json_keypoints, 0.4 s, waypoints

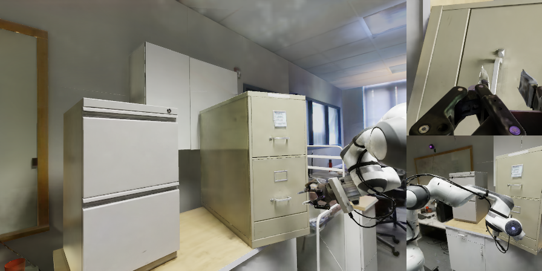R 526 -398 256, 89 26 -38, 38 4 92, 43. Camera 39 519 536, 81 -58 2, -58 -81 -2
{"arm": {"points": [419.5, -428.5, 301.5, 514.1, -398.9, 226.9, 538.2, -396.2, 285.3]}}

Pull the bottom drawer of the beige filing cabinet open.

{"arm": {"points": [446.2, -440.7, 293.2, 547.9, -415.8, 226.5, 568.6, -421.0, 286.2]}}
